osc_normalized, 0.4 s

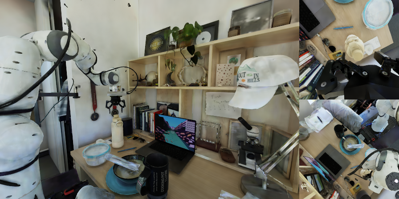R 504 324 280, -1 -1 -100, -92 39 0, 88. Camera 95 -559 500, 65 75 -12, 75 -66 -1

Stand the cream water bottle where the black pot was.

[0.001, -0.004, -0.136, -0.002, -0.003, 0.007, -0.99]
